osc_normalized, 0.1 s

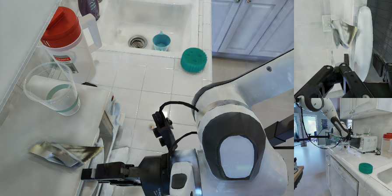R 708 586 399, 88 41 -25, -24 -6 -97, 45. Camera 589 570 824, 20 -42 -89, -90 -43 0

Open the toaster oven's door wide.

[-0.001, 0.002, 0.000, 0.004, -0.002, -0.005, 0.92]
